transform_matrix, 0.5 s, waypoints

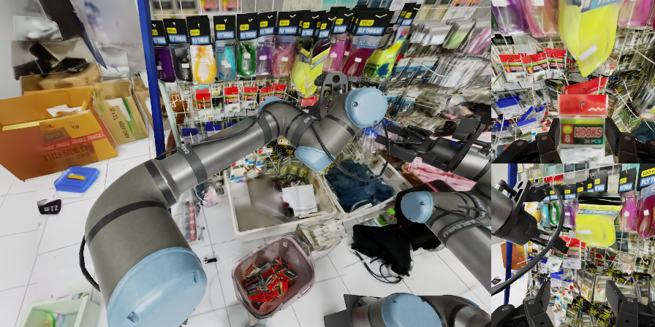R 410 -302 897, 67 73 -13, 74 -67 0, 72. L 522 -108 878, 82 8 -57, 10 -99 0, 59. Camera -83 75 1274, 66 3 -75, 8 -100 2
right matrix: 0.087 0.739 0.668 0.410 0.096 -0.674 0.733 -0.302 0.992 0.000 -0.130 0.897; gripper: 0.072
left matrix: 0.568 0.103 0.817 0.522 0.060 -0.995 0.084 -0.108 0.821 0.002 -0.571 0.878; gripper: 0.059

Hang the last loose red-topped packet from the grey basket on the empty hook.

right matrix: 0.087 0.739 0.668 0.410 0.096 -0.674 0.733 -0.303 0.991 0.000 -0.130 0.897; gripper: 0.073
left matrix: 0.568 0.103 0.816 0.521 0.060 -0.995 0.084 -0.108 0.821 0.001 -0.572 0.879; gripper: 0.074
